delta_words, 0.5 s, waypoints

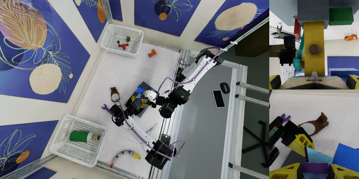R 54 632 97, -85 46 26, 28 -1 96, 25. L 27 718 80, 56 51 65, -75 -1 66, 67. Camera 847, -1 97 23, 100 1 0

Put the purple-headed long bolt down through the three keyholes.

R down 2 away 1 tipnear 1 cw 16 tipright 1 close 25 L right 0 tipaway 1 close 41
